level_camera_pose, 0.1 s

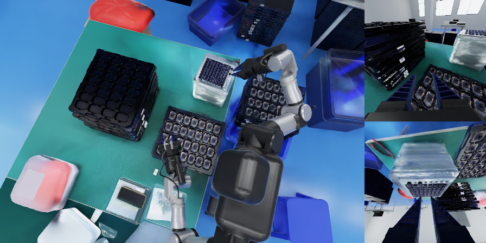R 275 1095 609, -53 83 20, -37 -1 -93, 26. L -99 1187 279, -21 26 94, 98 1 22, 46. Camera 1381, -1 96 28, 100 1 0
R569774402447583520463499407026 L475797320479526594598501522046

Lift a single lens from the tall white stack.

R570774402447583520462499407026
